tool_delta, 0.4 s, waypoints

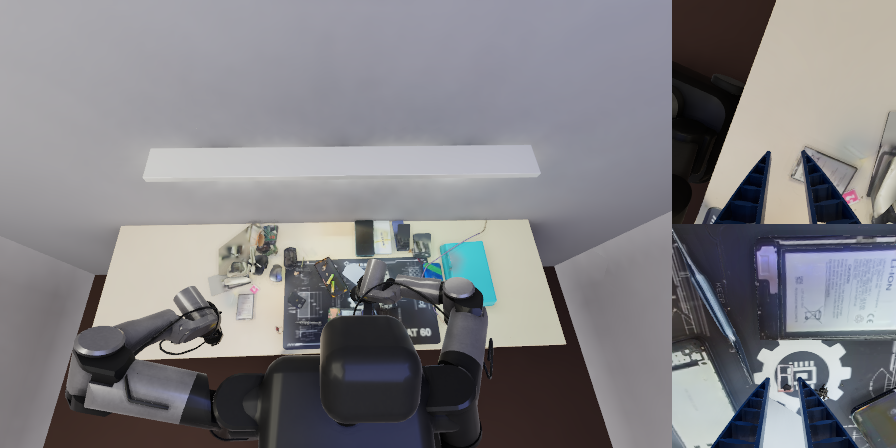R 131 1254 263, 1 100 0, -100 1 3, 24. L -391 1146 131, -15 99 -8, -45 0 89, 26. Camera 1272, 1 91 42, 100 -2 0

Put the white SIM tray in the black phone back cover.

R501501506500500499501 L500500500500500500501
